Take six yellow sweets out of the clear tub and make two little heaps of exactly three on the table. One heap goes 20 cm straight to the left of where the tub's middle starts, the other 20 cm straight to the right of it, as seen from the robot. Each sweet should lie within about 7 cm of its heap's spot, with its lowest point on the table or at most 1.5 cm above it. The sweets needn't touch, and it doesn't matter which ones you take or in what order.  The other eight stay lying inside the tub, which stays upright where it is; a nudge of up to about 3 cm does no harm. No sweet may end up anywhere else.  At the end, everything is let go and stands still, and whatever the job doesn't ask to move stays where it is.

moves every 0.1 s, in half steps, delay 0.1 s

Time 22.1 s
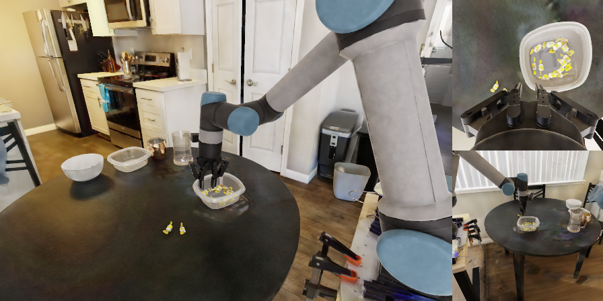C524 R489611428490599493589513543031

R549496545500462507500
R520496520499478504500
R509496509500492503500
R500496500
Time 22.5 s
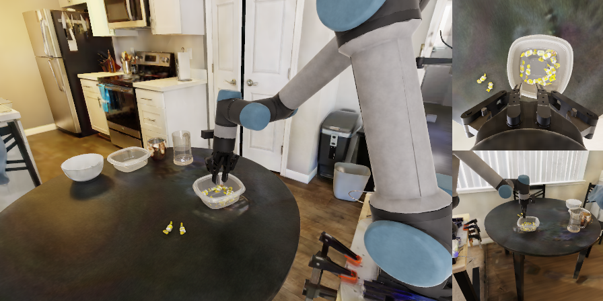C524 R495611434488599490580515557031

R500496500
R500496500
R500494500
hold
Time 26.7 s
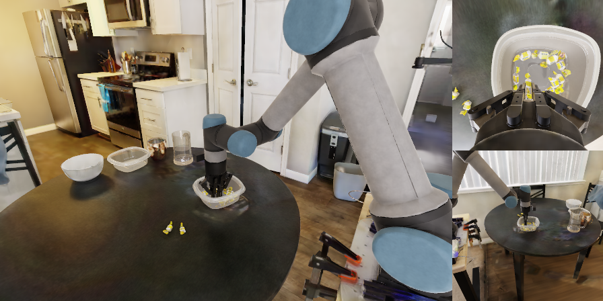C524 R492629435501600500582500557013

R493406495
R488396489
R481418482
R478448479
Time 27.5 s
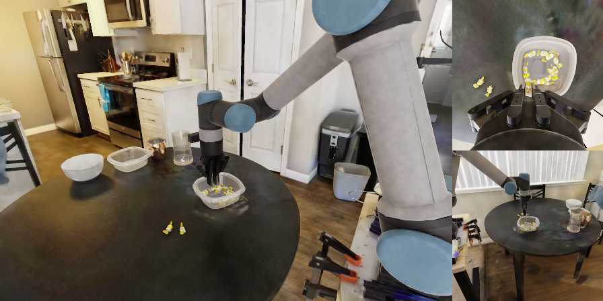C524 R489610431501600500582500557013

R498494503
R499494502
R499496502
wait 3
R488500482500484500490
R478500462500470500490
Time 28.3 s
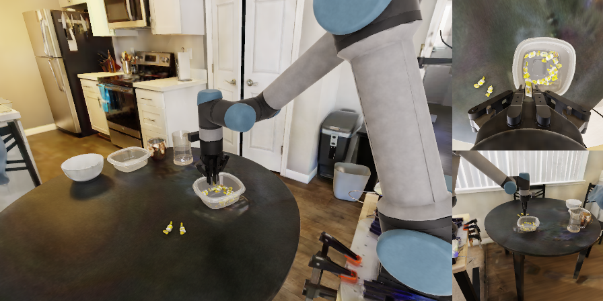C524 R489610430500600500581500559013

R455502419500452500490
R443504388500446500490
R436536376500444500490
R441566384500448500490
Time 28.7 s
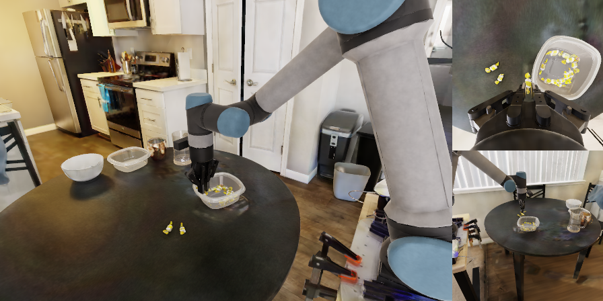C524 R479611413500600500558500581013

R464598427500462500490
R485608462498476499490
R503586492498490499490
R503558495
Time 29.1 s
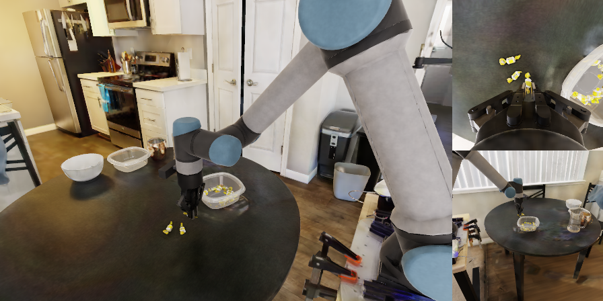C524 R474628404500600500542500591012

R504526498
R502518497
R505508496498500499514
R505508496498500499510
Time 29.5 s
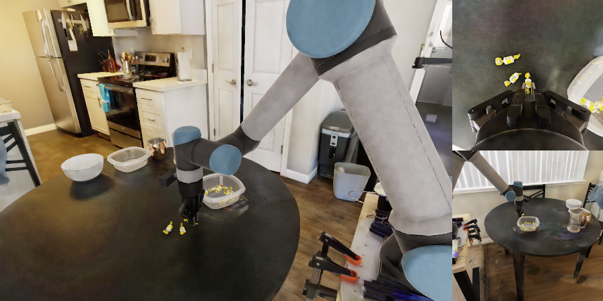C524 R474631404500600500542500591012

R504506498498500499510
R501506498
R501504498
hold
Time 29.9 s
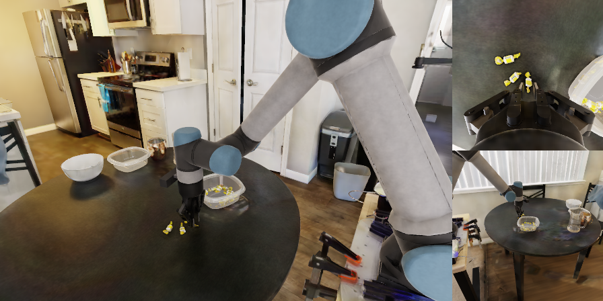C524 R475631403500600500542500591023

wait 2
R501480498
R502458501
R506422509500518500500
R510402517502536501500
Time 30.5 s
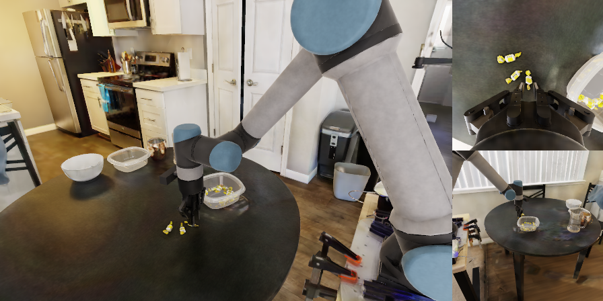C524 R475626403501600499544500590023

R529402543502560501500
R544418566502572501500
R561452590500584500509
R567474595500590500509
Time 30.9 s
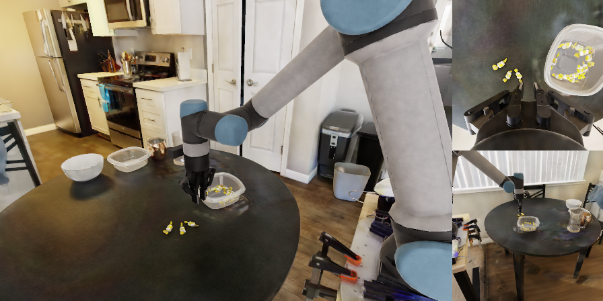C524 R482611413500600499577500563024

R572492598500592500507
R572494598502594501500
R568498591502588501500
R561498583502584501500
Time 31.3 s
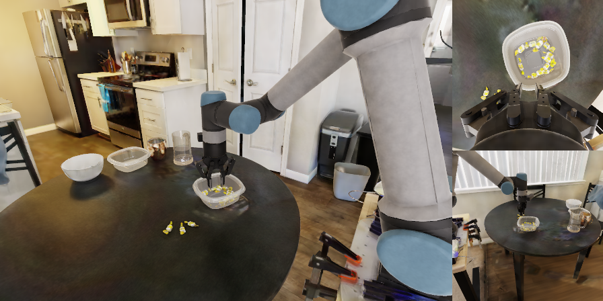C524 R495611431500600499600500510031

R545496561500572500500
R530496544500562500500
R513496519500536500500
R506498509500514500500
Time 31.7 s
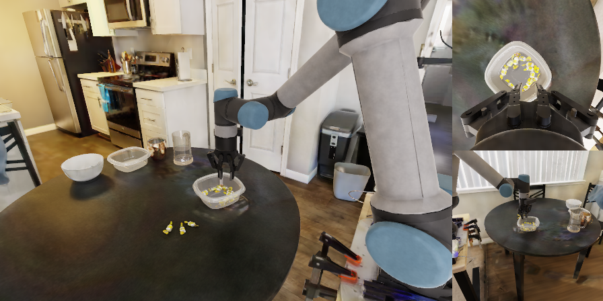C524 R502611440500600499596500471031

hold
hold
hold
hold
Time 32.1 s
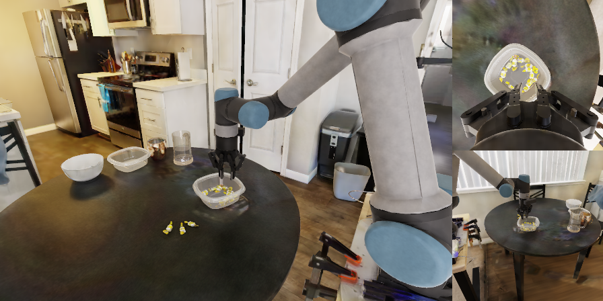C524 R502610440500600499596500471031

R500510503502494501494
R502524504502488501494
R502556504500486500495
R504578505500486497500
R503580502500492497500
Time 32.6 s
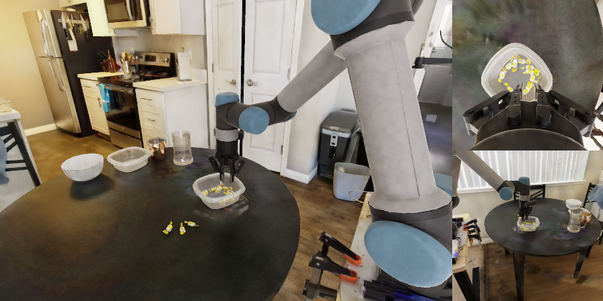C524 R502618441500600500597500478025

R504566501
R502542497
R502528497
R501516498
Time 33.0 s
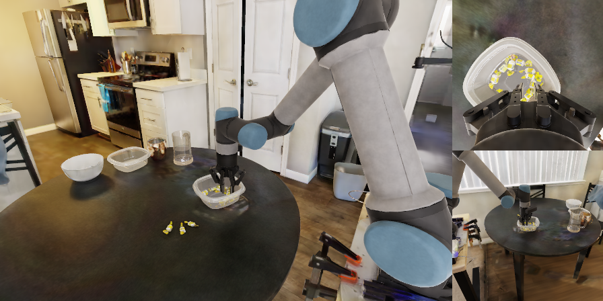C524 R502627441500600500598500479025

R501518498
R501518498
R501516498
R495510497
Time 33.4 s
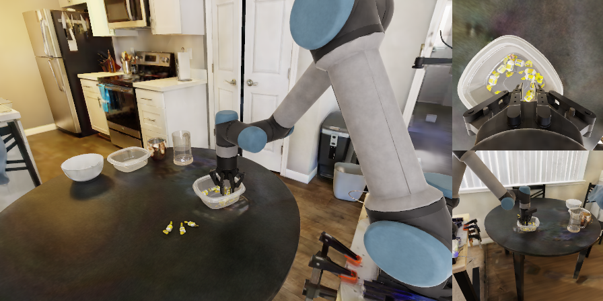C524 R502630441500600500598500479025

R488508496
R480504498
R478504496
R478504496
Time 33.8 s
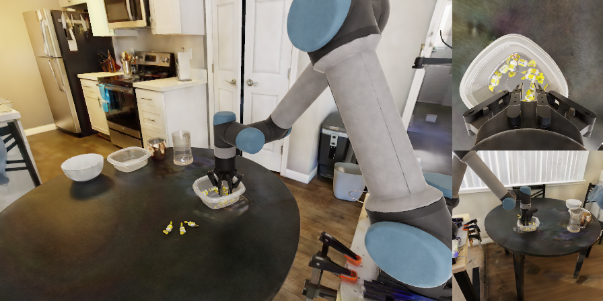C524 R499630441500600500598500479025

R481506496
R486482495
R493456493
R494440481500498500506
